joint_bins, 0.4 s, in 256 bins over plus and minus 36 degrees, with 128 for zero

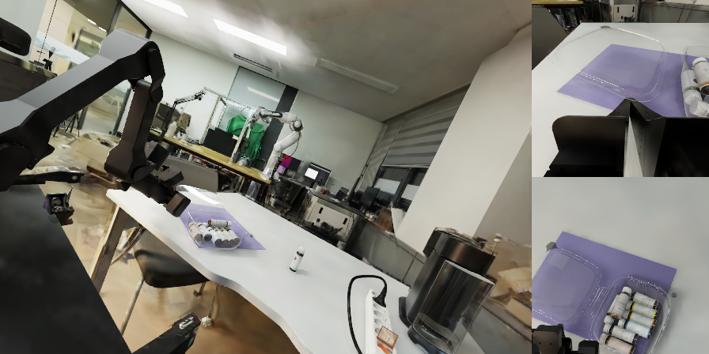R joints 30 129 43 59 23 11, 437 169 45, 91 6 -42, 7 -100 1, 0. Camera -10 -404 305, 83 55 -9, 54 -75 39

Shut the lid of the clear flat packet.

128 106 129 99 128 130 0
